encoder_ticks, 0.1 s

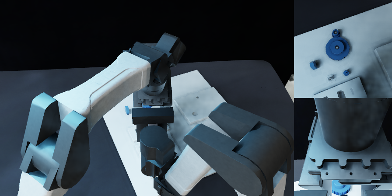R joints 40 111 35 75 44 1, 403 -64 87, 100 -6 -1, -6 -100 0, 9. L joints -41 134 127 -56 -19 -33, 423 -70 103, 54 -3 -84, -6 -100 -1, 49. Camera -119 3 709, 69 -8 -72, -10 -99 1
2504,3314,2446,2901,2544,2057,9,1585,3569,3491,1408,1828,1675,49

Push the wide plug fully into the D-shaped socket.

2504,3314,2446,2901,2544,2057,0,1590,3566,3461,1444,1839,1688,48
